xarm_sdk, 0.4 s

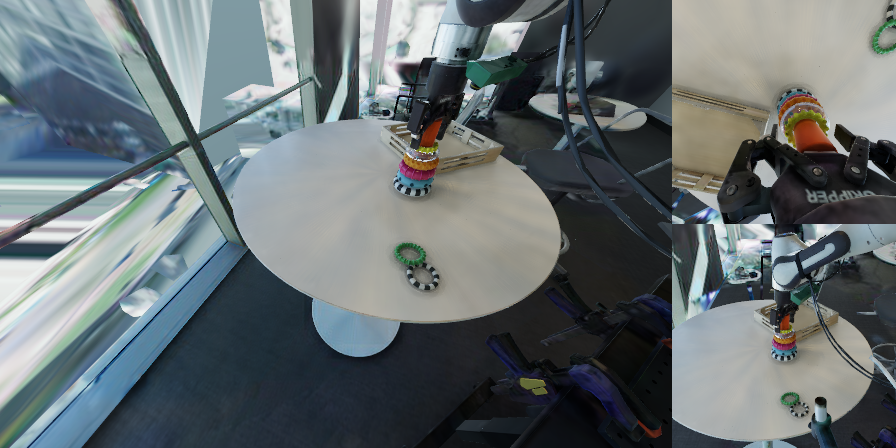R 680 29 134, -1 0 -100, -12 99 0, 88. Camera 346 472 371, 60 -34 -72, -48 -88 1
arm.set_servo_cartesian([680.2, 29.0, 133.9, -180.0, -0.4, -173.2])
arm.set_gripper_position(850)

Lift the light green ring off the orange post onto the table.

arm.set_servo_cartesian([679.9, 29.0, 133.9, -180.0, -0.4, -173.2])
arm.set_gripper_position(469)
